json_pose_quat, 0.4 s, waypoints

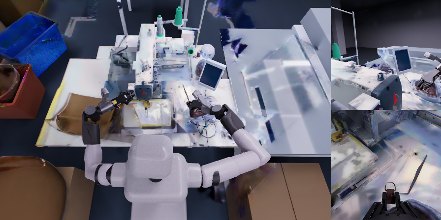R 522 -203 80, 54 58 -61, 74 -68 1, 15. L 496 173 231, 58 -81 -9, -81 -58 0, 19. Camera -109 -28 1208, 45 -1 -89, 1 -100 1
{"right": {"position": [0.522, -0.203, 0.080], "rotation": [0.173, -0.820, -0.364, -0.407], "gripper": 0.015}, "left": {"position": [0.496, 0.173, 0.231], "rotation": [0.309, 0.656, -0.338, 0.600], "gripper": 0.019}}

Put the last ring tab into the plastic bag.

{"right": {"position": [0.461, -0.249, 0.071], "rotation": [0.130, -0.866, -0.309, -0.372], "gripper": 0.000}, "left": {"gripper": 0.020}}
